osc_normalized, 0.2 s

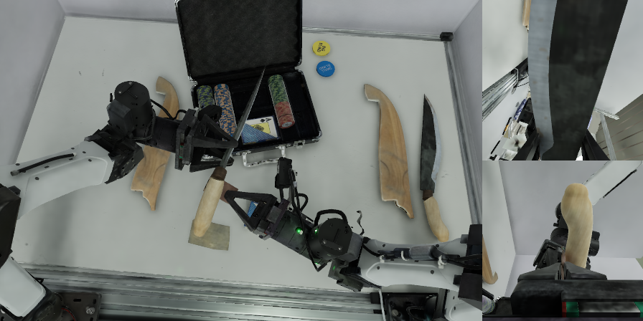R 185 21 224, 47 88 10, -11 -6 99, 4. L 268 31 233, -26 -96 -7, 35 -16 92, 42. Camera -5 7 851, 38 0 -92, 1 -100 0

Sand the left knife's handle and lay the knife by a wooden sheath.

[-0.172, 0.047, 0.000, -0.018, -0.036, 0.266, 1.00, 0.010, -0.004, 0.002, -0.005, -0.012, -0.005, 0.43]
